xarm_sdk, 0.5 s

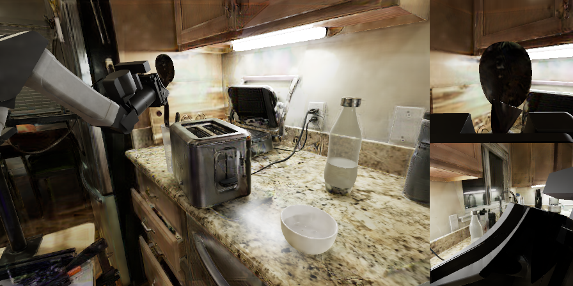R 487 327 290, 76 54 36, 57 -82 1, 16. Camera 171 -364 341, 58 76 -30, 79 -61 -3
arm.set_servo_cartesian([486.8, 327.2, 290.4, 1.7, -68.6, -146.6])
arm.set_gripper_position(181)

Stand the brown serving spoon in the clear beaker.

arm.set_servo_cartesian([482.0, 326.6, 222.9, 9.8, -70.9, -157.6])
arm.set_gripper_position(0)
